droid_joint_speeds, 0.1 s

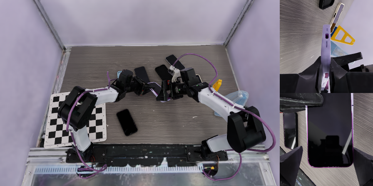R joints 21 81 49 -18 -29 14, 279 -101 111, 35 66 -67, 42 -75 -52, 90. L joints -33 105 55 17 21 -89, 344 -36 102, 45 -73 -51, 45 -31 84, 11. Camera -162 16 953, 48 1 -87, -1 -100 -2

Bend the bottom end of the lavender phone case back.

[0.00, -0.01, -0.01, -0.01, 0.01, -0.01, 0.00, 0.01, 0.02, 0.01, 0.02, 0.01, 0.00, 1.00]
